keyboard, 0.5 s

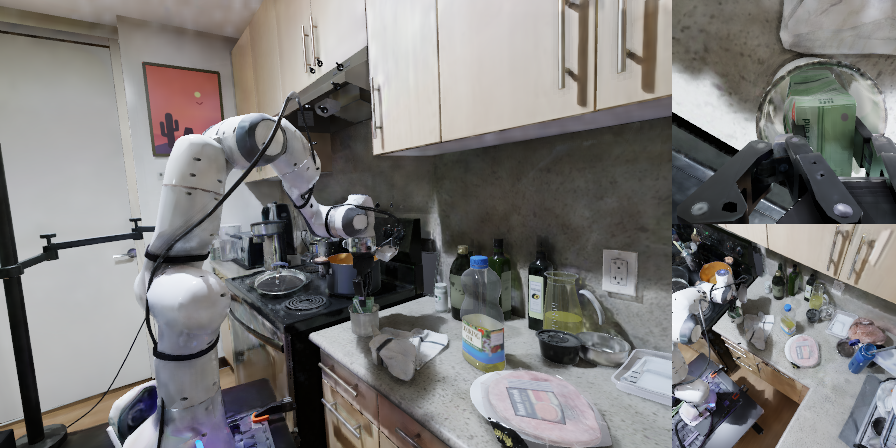R 70 364 1029, 0 100 -1, -39 -1 -92, 36. Camera 465, -1 10 99, 100 7 0

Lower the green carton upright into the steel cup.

> x1
